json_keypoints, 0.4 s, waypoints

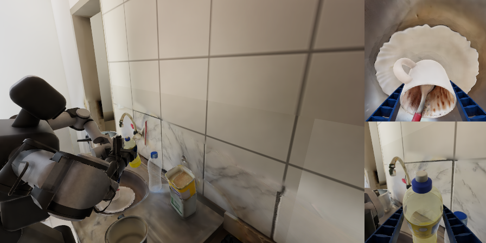R 377 -111 310, 75 66 8, 66 -75 -3, 59. L 320 60 -33, 0 -6 -100, 90 44 -2, 75. Camera 16 -883 698, 66 69 -30, 73 -69 0
{"right": {"points": [287.5, -190.2, 300.7, 351.4, -81.8, 311.4, 403.5, -141.0, 309.3]}, "left": {"points": [319.9, 67.0, 86.4, 362.6, 81.4, -34.6, 277.2, 39.1, -32.3]}}

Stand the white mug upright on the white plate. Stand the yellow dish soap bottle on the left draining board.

{"right": {"points": [287.5, -190.4, 300.6, 364.9, -97.3, 310.8, 390.0, -125.8, 309.7]}, "left": {"points": [321.3, 64.9, 81.7, 346.2, 69.7, -38.6, 297.9, 46.3, -37.5]}}
